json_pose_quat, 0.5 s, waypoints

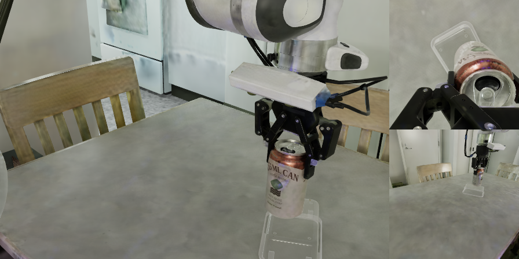R 553 -15 156, -2 1 -100, -2 100 1, 67. Camera -35 -377 538, 65 63 -43, 70 -71 0
{"arm": {"position": [0.553, -0.015, 0.156], "rotation": [0.012, 0.009, -1.000, -0.006], "gripper": 0.067}}

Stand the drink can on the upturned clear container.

{"arm": {"position": [0.569, -0.021, 0.141], "rotation": [-0.001, 0.005, -1.000, 0.001]}}
